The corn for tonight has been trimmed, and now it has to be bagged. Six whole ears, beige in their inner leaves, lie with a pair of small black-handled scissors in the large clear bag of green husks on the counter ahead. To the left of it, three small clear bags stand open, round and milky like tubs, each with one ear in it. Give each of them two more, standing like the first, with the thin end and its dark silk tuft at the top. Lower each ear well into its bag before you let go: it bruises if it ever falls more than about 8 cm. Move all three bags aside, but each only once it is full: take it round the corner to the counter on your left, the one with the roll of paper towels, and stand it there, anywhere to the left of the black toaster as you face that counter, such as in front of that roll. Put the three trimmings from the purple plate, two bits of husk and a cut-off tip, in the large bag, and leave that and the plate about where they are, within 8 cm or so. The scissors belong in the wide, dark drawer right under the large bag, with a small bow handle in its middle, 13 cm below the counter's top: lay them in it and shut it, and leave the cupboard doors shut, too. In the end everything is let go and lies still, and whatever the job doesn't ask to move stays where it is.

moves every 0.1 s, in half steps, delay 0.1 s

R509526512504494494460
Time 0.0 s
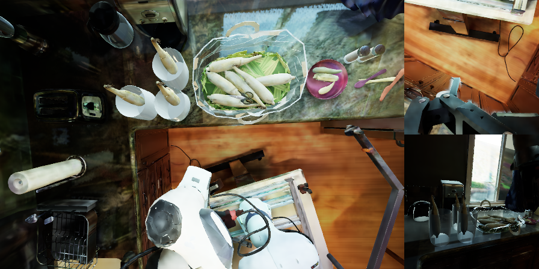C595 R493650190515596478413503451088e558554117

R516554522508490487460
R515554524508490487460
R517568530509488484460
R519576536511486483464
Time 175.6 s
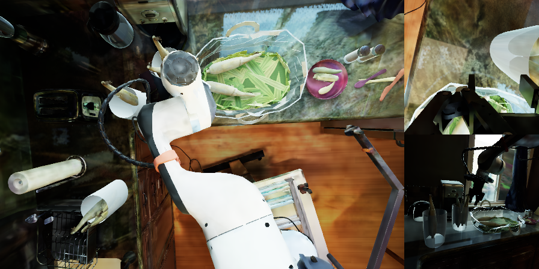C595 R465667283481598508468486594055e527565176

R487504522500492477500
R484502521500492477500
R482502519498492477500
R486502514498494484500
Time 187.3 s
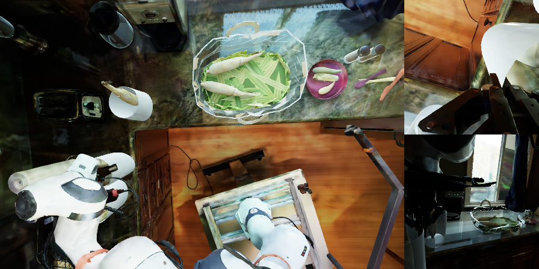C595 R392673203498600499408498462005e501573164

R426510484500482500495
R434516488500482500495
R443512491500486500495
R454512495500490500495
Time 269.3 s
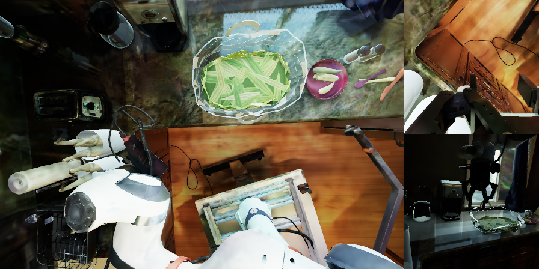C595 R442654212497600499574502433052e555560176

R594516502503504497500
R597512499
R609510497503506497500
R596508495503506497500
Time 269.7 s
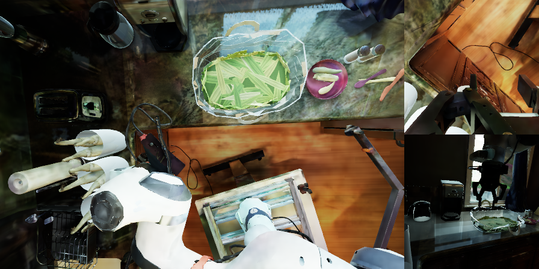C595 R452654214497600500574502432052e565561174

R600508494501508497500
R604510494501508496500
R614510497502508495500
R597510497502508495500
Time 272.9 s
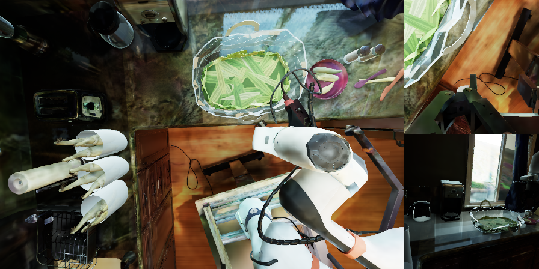C595 R547665238495600500560503420052e622593142

R578530533500504494500
R581530537502504493500
R589534540502504493500
R574530535502502493500
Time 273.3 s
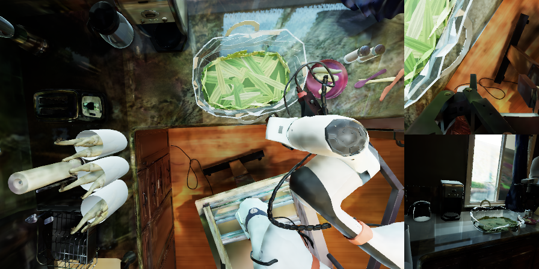C595 R559669245496600500557502418052e623594143

R575530537501502496500
R574530541502504495500
R581532547502504495500
R566528542502502495500
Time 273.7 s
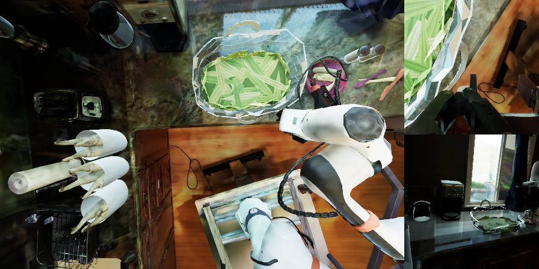C595 R570673250497600499556501417052e624596143

R567528544502502495500
R568528548502502495500
R575532554502504495500
R564526547502502495500
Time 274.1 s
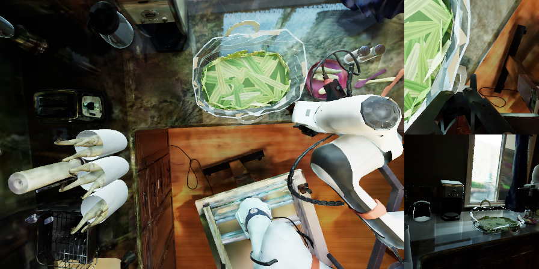C595 R578676255496600499554501416052e624597144

R566528548502502495500
R569526550502502493500
R577530555502504493500
R566526546502502495500
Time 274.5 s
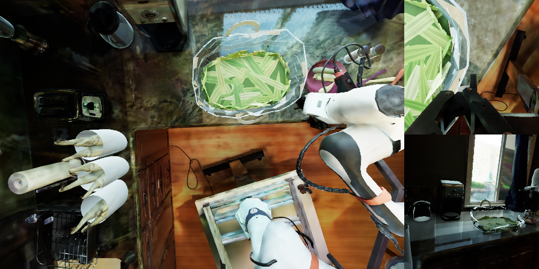C595 R590681262497600499552501415052e625599148

R568526548502502495500
R571526549502502495500
R579528554502504495500
R566524546502502495500
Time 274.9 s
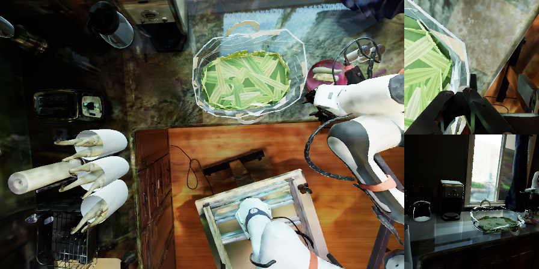C595 R600685268497600499551501414052e625601152

R567524550502502495500
R570526551502502495500
R578528557502504495500
R566524548502504495500
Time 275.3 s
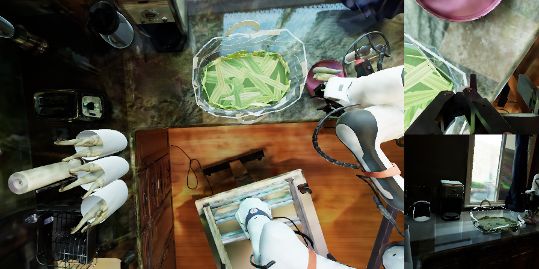C595 R610689274497600499549500413052e625604157

R569524550
R572526553502502495500
R579526554502502495500
R569522550e488510545
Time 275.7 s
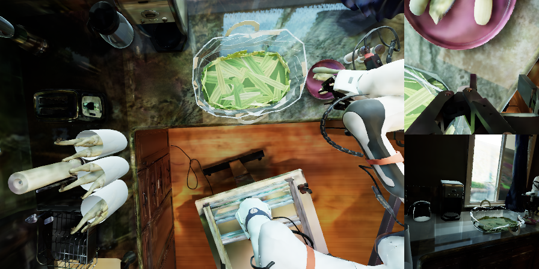C595 R619693280497600499547500412052e624607162

R563520545503502497500e488510543
R555516542
R549512535503502497500
R541510532
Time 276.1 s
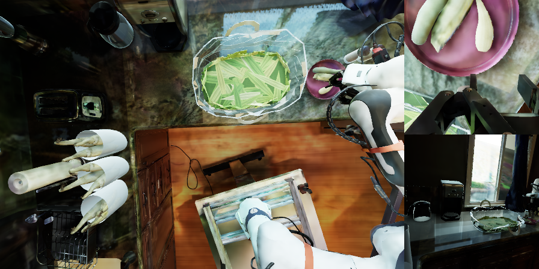C595 R628696285498600499546500411052e624610167

R535508526501502497500
R530506523
R525504521
R523504517
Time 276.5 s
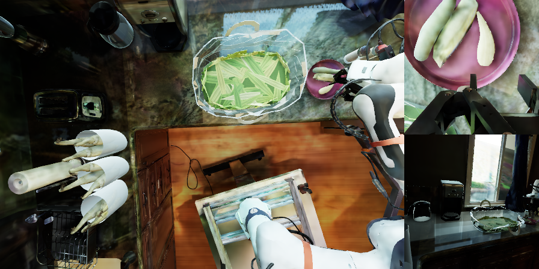C595 R632698288498600500545500411052e623612170

R522504513
R522504513
R519502510499502498500
R513500508
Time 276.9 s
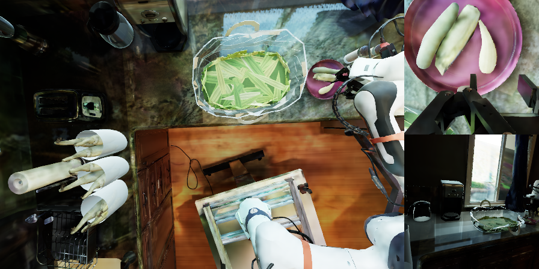C595 R635699291498600500545501411052e622613173

R510498503
R507496502
R506496500
R506496498
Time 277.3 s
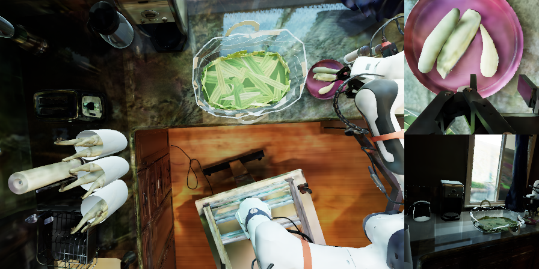C595 R636699292498600500544501410052e622614174

R503496497
R502496495
R502496495
R502496495
R502496495
R501496497
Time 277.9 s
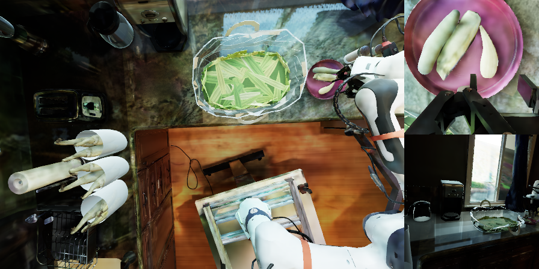C595 R636700292498600500544501410052e622614174

R501496497
hold
hold
hold
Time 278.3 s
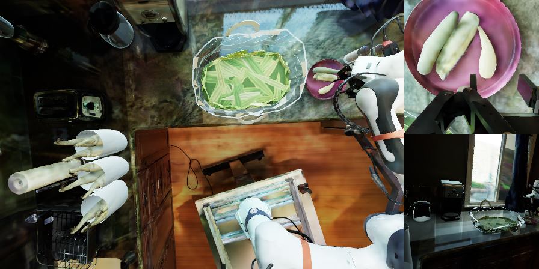C595 R637699292499600500544500410052e621613174

R497502499
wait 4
R499524498
R499546498500498500500
R498568501
R498576507504496499500
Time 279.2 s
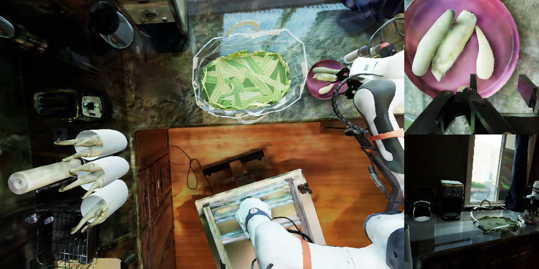C595 R637701290499600498544499410052e621613174

R497574516506496500500
R499556520509496501500
R499548520509496501500
R501542521509498501500
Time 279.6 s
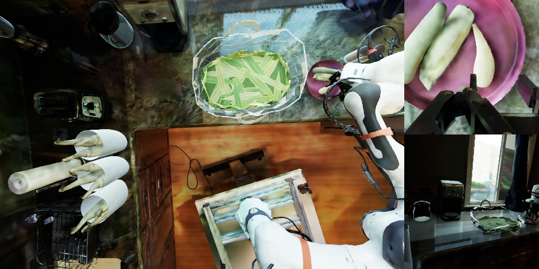C595 R637710289500600496545497411052e622616175

R501540521509498501500
R500538523508498499500e499522509
R500536523508498499500e499522509
R500532523508498499500
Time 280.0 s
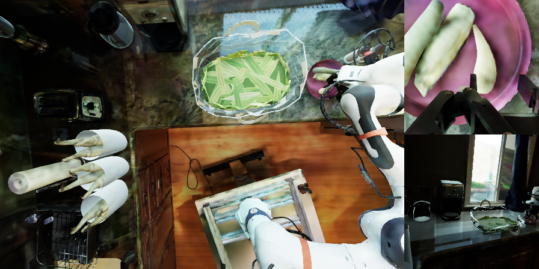C595 R637714289499600496546497411052e622618175

R500528523506498500500
R501528521507498502500
R502526523507498502500
R502524523507500502500
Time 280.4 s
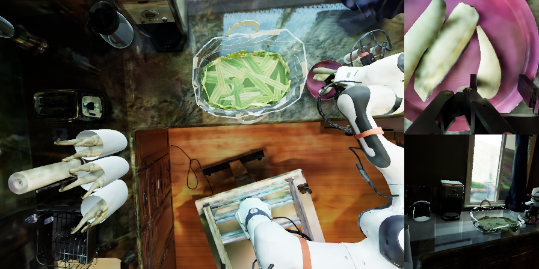C595 R637717289500600496547497412052e622619176

R500520523507500502500
R500518523507500502500
R500516523509500501500
R499516522509500501500
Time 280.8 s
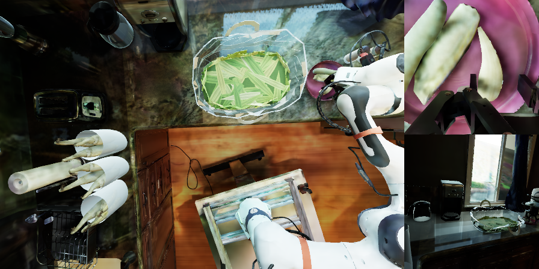C595 R637718289500600497547497412052e622619176

R499514520507500502500
R498510513
R499504509
R498498505
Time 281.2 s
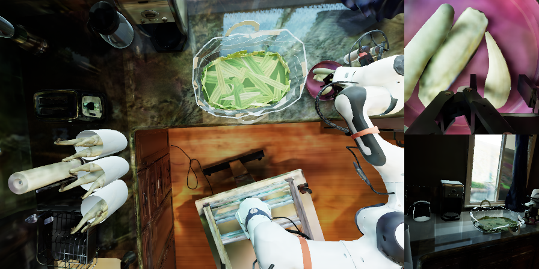C595 R637721291499600499547500412052e622621177

R499496503
R498496501
R497496499
hold
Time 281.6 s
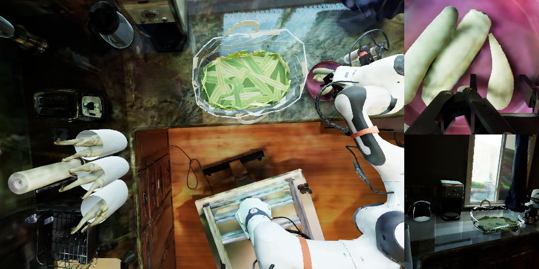C595 R637721292499600500547501412052e622622177

hold
R501500496
R501500496
R501500496
R501500496
R501500496
R501500496
R501500496
R501500496
R501500496
R501500496
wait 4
R497500499499500498460
R497498499499500498460
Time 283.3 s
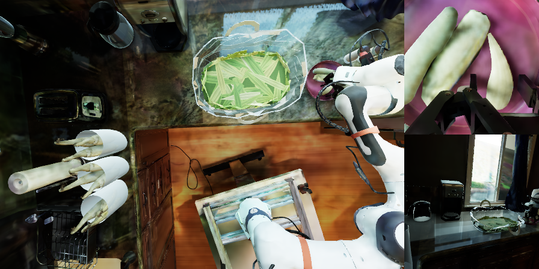C595 R637720292499600500547501412050e622622177

R499498498500500500460
R499500498500500500462
R499500498500500500470
R499500498500500500470
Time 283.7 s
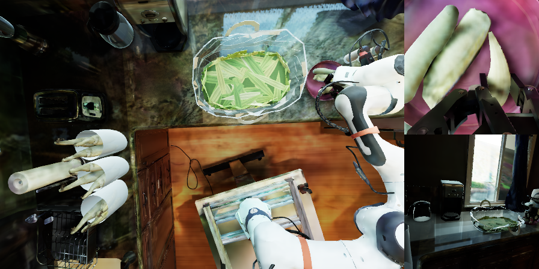C595 R637720292499600500547501412030e622622177

R499500498500500500470
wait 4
R500466500
R500432500
R496386499
R493350498
R463342497e479396489
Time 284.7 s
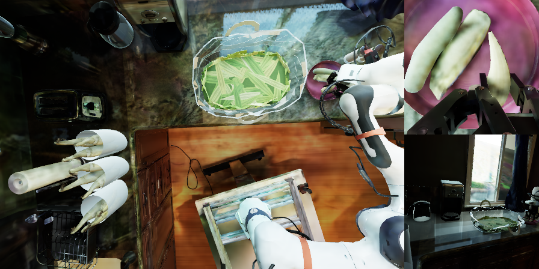C595 R636712292498600501547502412030e622619175

R436348493e471390491
R416390492494500496490
R407428489494502496490
R405458490494504496490
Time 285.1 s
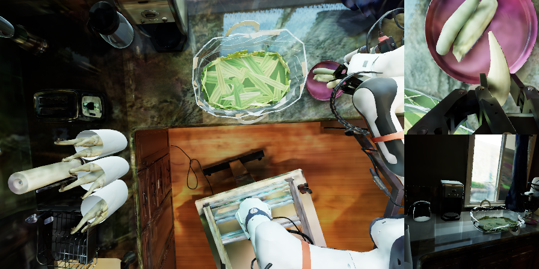C595 R627692293498600502549502413030e620608174

R429478492
R430486495
R426486501
R413484506
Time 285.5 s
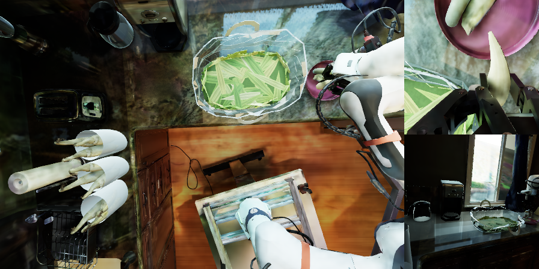C595 R616690292499600500549500413030e618603174

R427484509
R424482513e471460515
R422482513e468456516
R414480514504504499490
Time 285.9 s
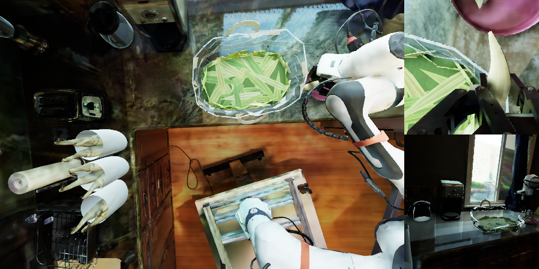C595 R602690291498600498549499413030e617602175

R433482516505504496490
R430486517505504496490
R426490518505506496490
R413492519506506498490
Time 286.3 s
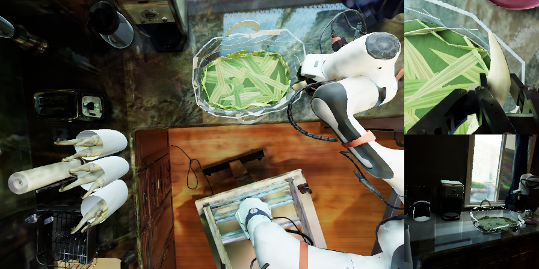C595 R590690291498600498549499413030e614599177

R430490519506504498490
R435504519506504498490e465472527
R437518521506504498490e464478530
R431534521506506498490
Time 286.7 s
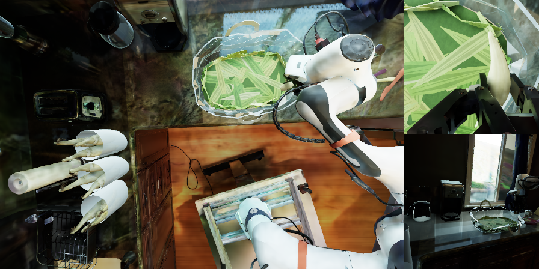C595 R578692291498600498549499413030e612598180

R442552521504506499490
R457564522505506496490
R473568525505504496490
R484550527508504497490
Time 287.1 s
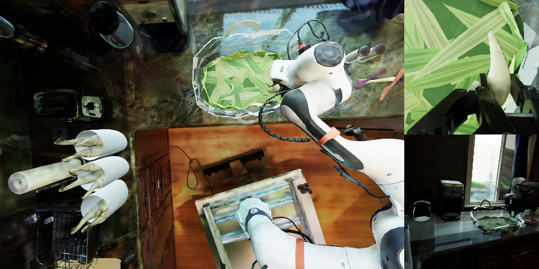C595 R570701290499600497549498413030e609599184

R489544529508504499490
R492538531509504501490
R494536530507504502490
R492534531507504502490e489512521
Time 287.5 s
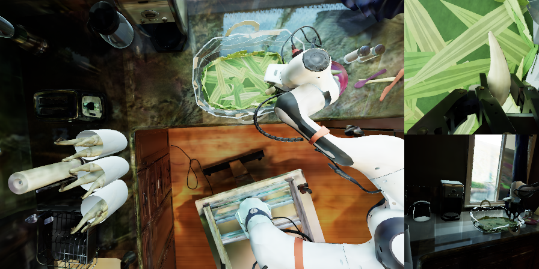C595 R569708290500600497549497413030e608601187

R492530531507504502490e487510522
R493524532508504499490
R493518534508504499490
R493514534508504499490
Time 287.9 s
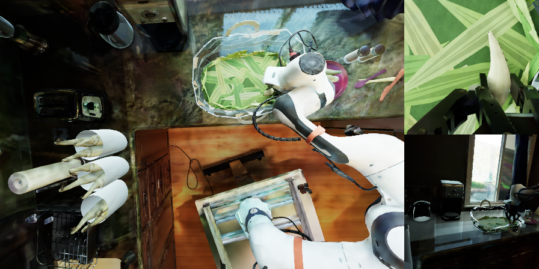C595 R569714289499600496548497412030e608603188

R493514534506502500490
R493514534507502502490
R494510536507502502490
R495506538509504501490
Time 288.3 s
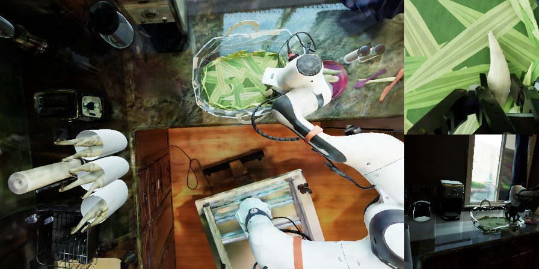C595 R569716289500600496548497413030e608604189

R495502538509504501490
R495500538509504501490
R494498536506502500490
R494498536506502500490
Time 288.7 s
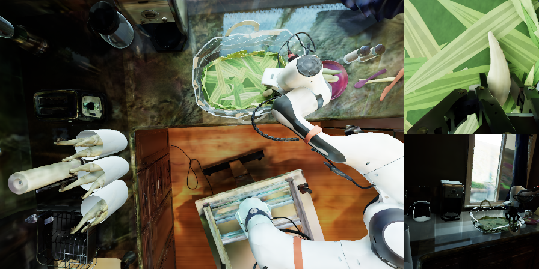C595 R569717289499600497548498412030e608604189

R494500530506502500490
R497502520
R500502511
hold
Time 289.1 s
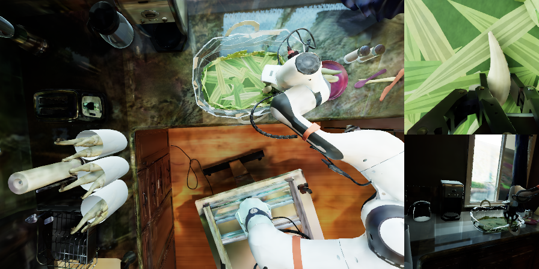C595 R568717293500600500548500412030e607605190

hold
hold
hold
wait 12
R501498497500500500518
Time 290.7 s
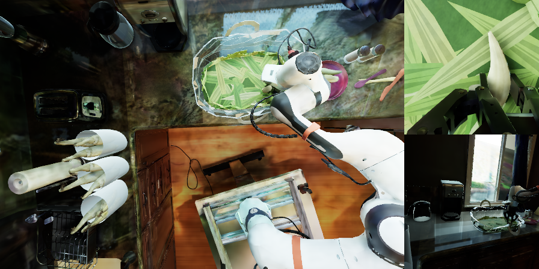C595 R568717294499600500547500412030e607605191

R501498497500500500518
R501498497500500500518
R499498498500500500511
hold
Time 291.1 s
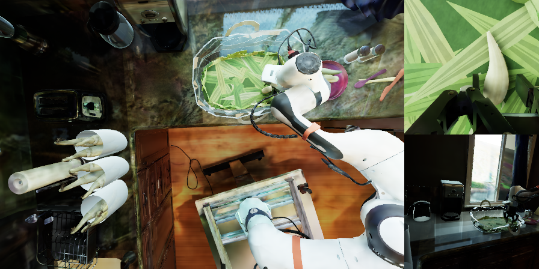C595 R568717294499600500547500412047e607605191

hold
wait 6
R502468499499506498500
R502436499501512496500
R508396499500520494500
